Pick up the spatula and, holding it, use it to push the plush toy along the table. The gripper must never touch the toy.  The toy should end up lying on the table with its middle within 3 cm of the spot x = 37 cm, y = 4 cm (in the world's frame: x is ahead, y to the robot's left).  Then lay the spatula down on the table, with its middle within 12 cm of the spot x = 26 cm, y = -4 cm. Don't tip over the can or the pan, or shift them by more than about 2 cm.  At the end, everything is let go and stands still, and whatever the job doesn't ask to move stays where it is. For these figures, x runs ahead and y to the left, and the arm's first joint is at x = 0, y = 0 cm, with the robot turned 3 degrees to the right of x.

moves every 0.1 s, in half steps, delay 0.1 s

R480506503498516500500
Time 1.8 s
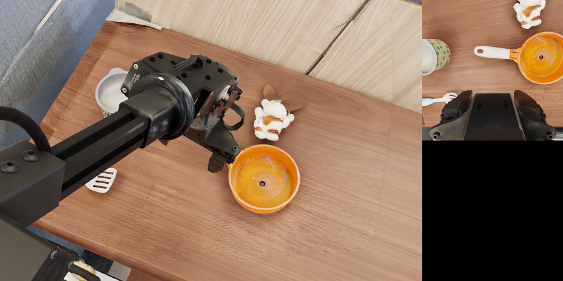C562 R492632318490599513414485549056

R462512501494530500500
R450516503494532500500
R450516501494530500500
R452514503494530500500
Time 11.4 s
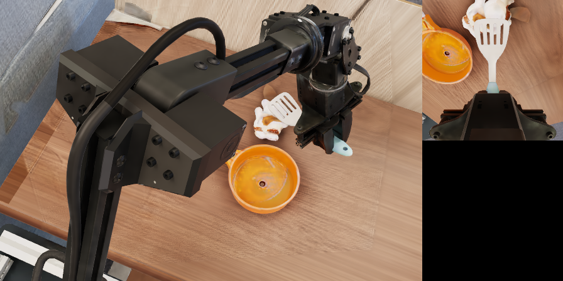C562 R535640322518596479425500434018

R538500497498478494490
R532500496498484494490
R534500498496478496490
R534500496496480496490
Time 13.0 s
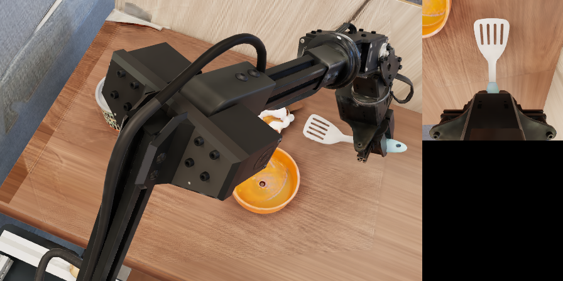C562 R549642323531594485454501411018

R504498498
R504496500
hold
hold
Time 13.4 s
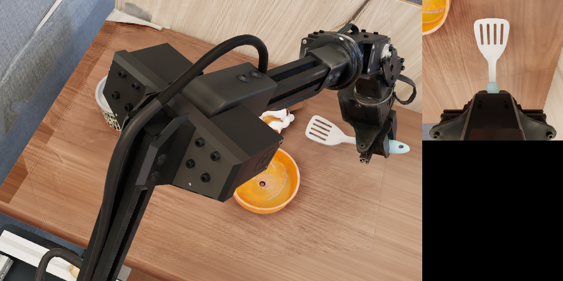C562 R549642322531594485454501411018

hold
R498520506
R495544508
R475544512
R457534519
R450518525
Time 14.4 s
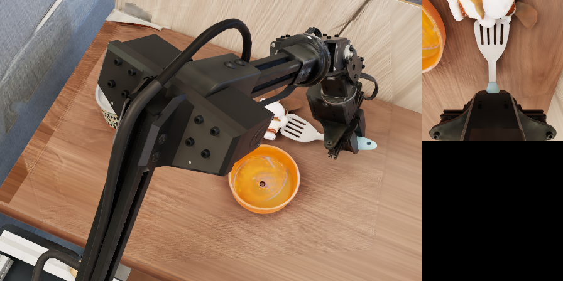C562 R543649327532594485453502411018

R475500508
R475500508
R477498509
R480496507
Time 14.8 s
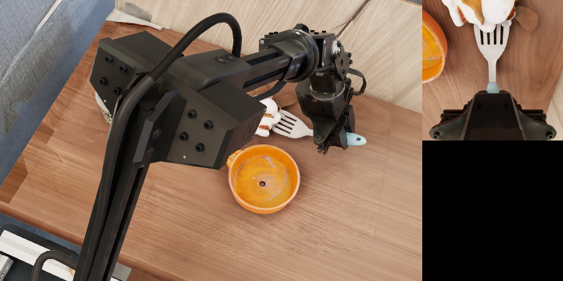C562 R539650329532594485454502411018

R478496505
R480498505
R486498501
R490498499
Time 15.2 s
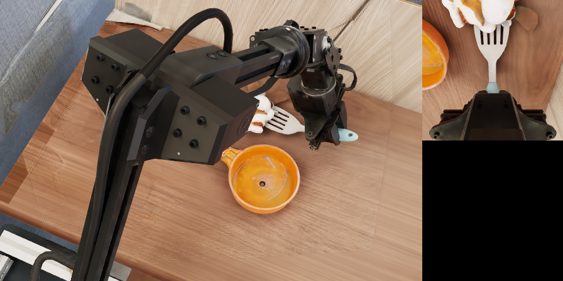C562 R537650330532594486454502411018

R490498497
R490498499
R492498499
R494500502
R496500500
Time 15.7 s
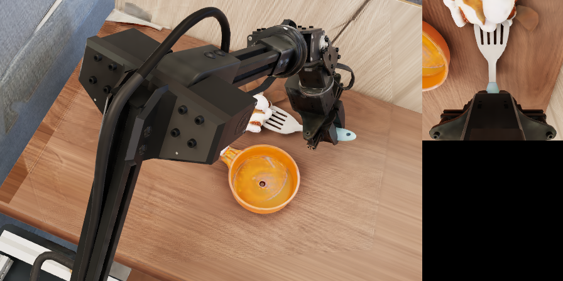C562 R537650330532594486454502411018

hold
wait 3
R481500509
R465502516498502502490
R454500523
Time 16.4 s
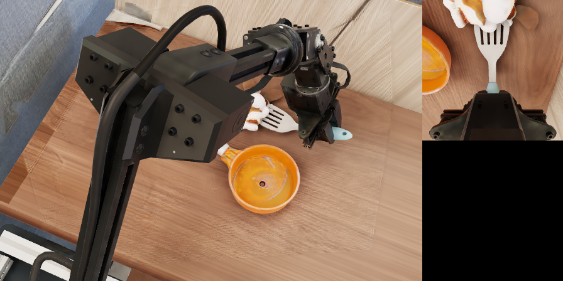C562 R534650331532594485453502412018

R454500525
R471500514
R475500512
R475498510
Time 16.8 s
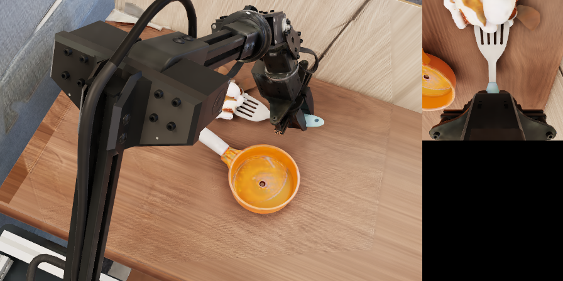C562 R527650336532594485454501411018

R475500512
R481500511
R484500507
R485500507
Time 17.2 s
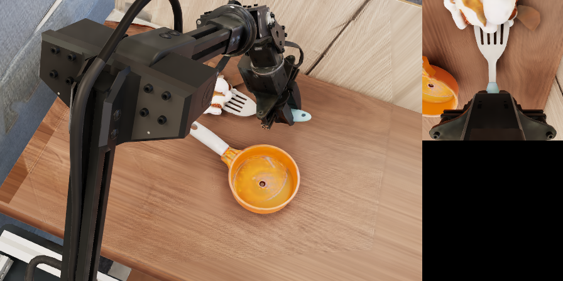C562 R523650337532593485455501411018

R485500507
R485500507
R485500507
R485500507
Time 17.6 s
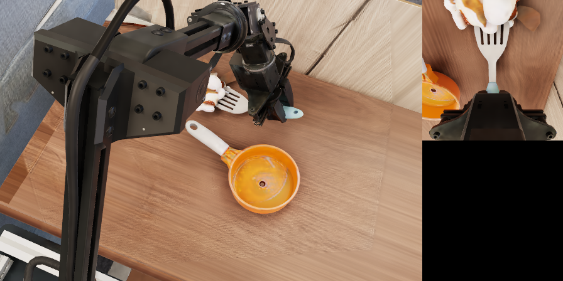C562 R520650339532593485455501411018

R492500505
R496500502
hold
hold
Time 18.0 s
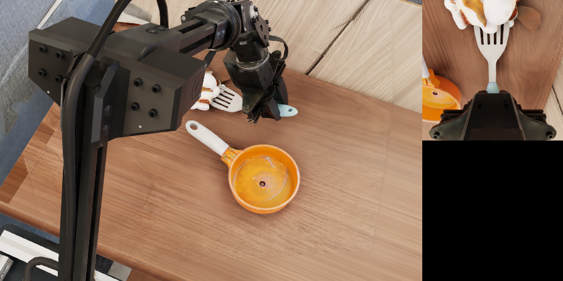C562 R519650339532593485455501411018

hold
R517500491503502508490
R533500482507502513490
R533500484505502508490
R527506488511504517490
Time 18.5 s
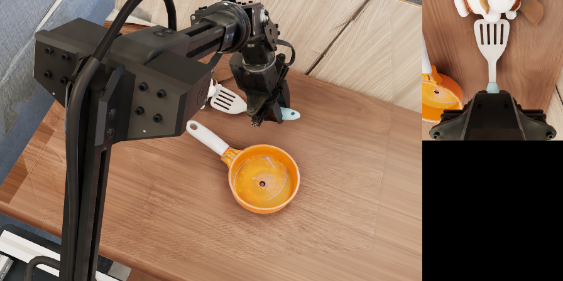C562 R521650337527595485454499411018

R515514493518502529490
R512518497520502529490
R518520493516504523490
R514516495513504517490
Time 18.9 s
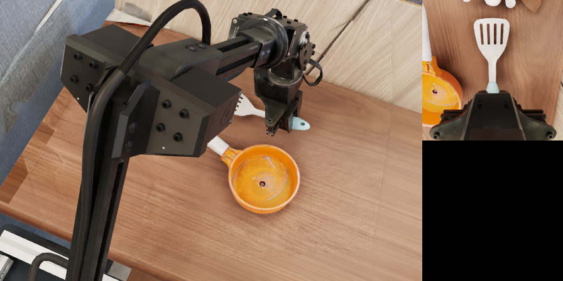C562 R523651336508600495454500411018

R510520497505502510490
R508522499504502504490
R508524499504502504490
R510520499
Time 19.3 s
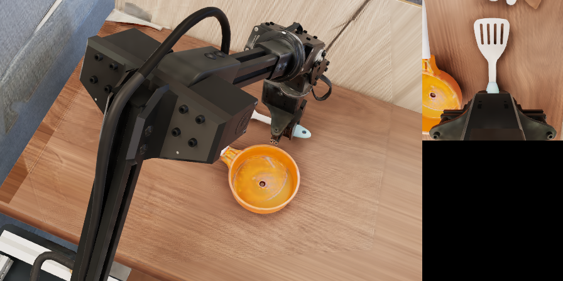C562 R523654335501600499453499412018

R510516499
R508510501
R508506503
R508506503
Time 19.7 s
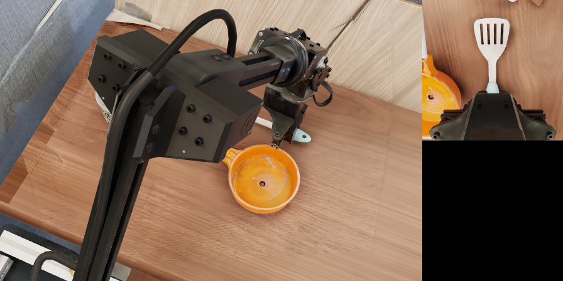C562 R523656335499600499453499412018

R508504503
R508506503
R506504500
R504502500
hold
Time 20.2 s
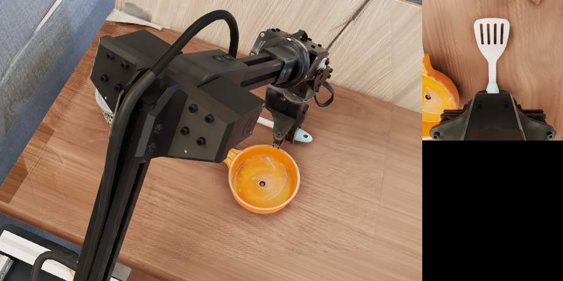C562 R524656335500600500453500412018

hold
R502500500500500500516
R500502500500500502516
R500500500500500502513
hold
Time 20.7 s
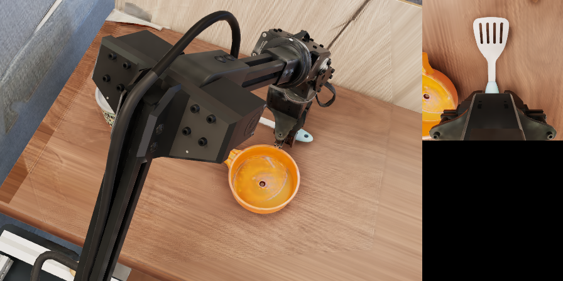C562 R524656335500600500452500412031

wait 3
R498480500
R500460500
R502442500500500500508
R506424502502500498508
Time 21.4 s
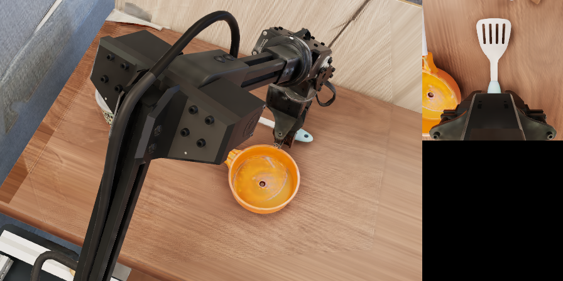C562 R524654335498600499453498412034

R516412497504500496521
R527408488502500496517
R521440489502500496509
R510472497
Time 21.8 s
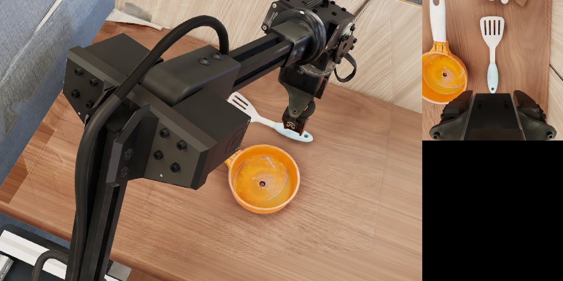C562 R527639334499600500452500412055

R500492498
R500492500
R498494500
R498494500
R498494500
R498494500
hold
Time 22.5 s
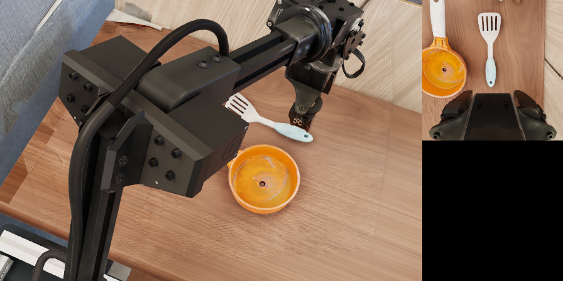C562 R528638334500600501452501412055

hold
hold
hold
hold
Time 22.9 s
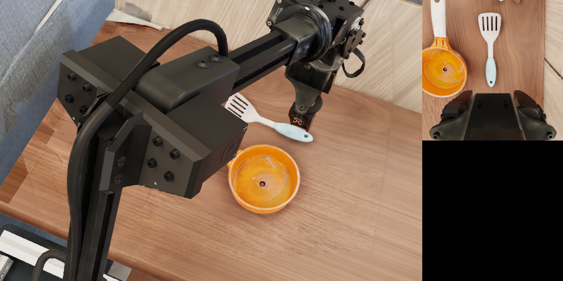C562 R528637334500600501452501412055

hold
hold
hold
hold
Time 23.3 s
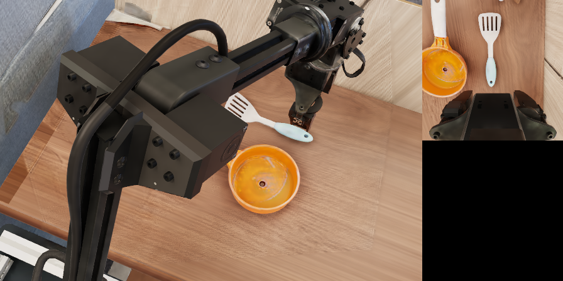C562 R528637334500600501452501412055

hold
hold
hold
hold
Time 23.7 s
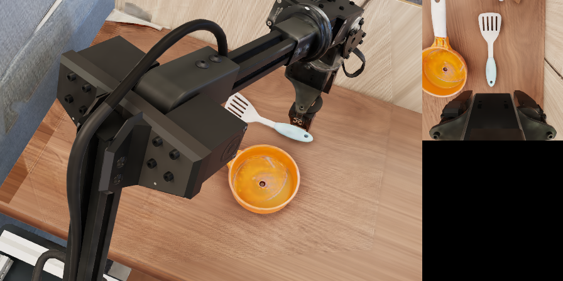C562 R528637334500600501452501412055

done
